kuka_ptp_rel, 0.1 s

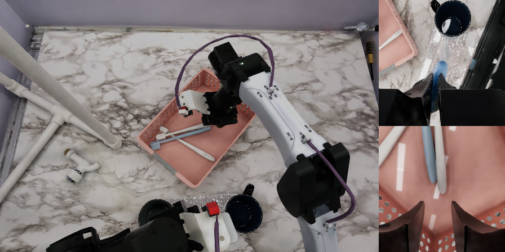R joints 24 141 129 -75 -23 -79, 426 -70 53, -12 39 -91, 97 25 -2, 37. L joints -66 72 69 -39 -2 2, 146 -4 225, 32 -66 -68, -92 -39 -5, 7. Camera 148 0 756, 34 1 -94, 2 -100 0

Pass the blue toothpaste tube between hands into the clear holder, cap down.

R: GRIP(37.4)
L: PTP_REL {A1 -0.06, A2 -0.06, A3 0.04, A4 -0.03, A5 -0.08, A6 -0.06}
L: GRIP(0.0)
